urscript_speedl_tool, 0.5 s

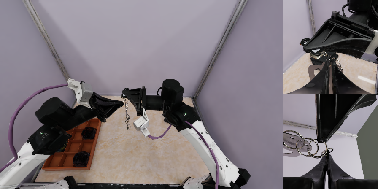R -61 339 337, -100 2 6, -3 -98 -20, 4. L -78 345 296, 87 -20 44, 45 1 -89, 2. Camera 857, 1 71 70, 100 -2 0

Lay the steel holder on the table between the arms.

speedl(in_tool([-0.001, -0.001, -0.001, 0.00, 0.00, 0.00]), a=5) # right
rq_move(255) # right
speedl(in_tool([0.000, 0.001, 0.001, -0.01, 0.00, -0.01]), a=5) # left
rq_move(255) # left
